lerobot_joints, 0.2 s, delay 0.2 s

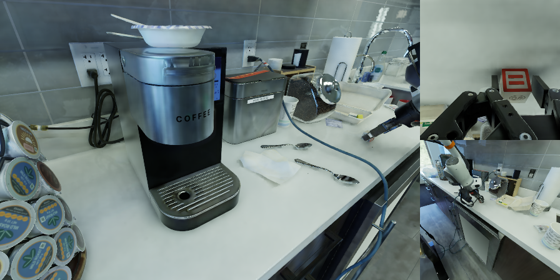R joints -64 26 45 -130 53 184 -80, 577 -254 18, 57 -2 -82, 4 100 1, 45. Camera 347 617 367, 73 -48 -49, -55 -84 1
{"j1.pos": -64.2, "j2.pos": 26.4, "j3.pos": 44.9, "j4.pos": -130.5, "j5.pos": 53.5, "j6.pos": 184.3, "j7.pos": -80.3, "grip.pos": 51}

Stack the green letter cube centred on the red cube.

{"j1.pos": -64.7, "j2.pos": 26.2, "j3.pos": 45.3, "j4.pos": -130.4, "j5.pos": 53.5, "j6.pos": 184.1, "j7.pos": -80.5, "grip.pos": 50}
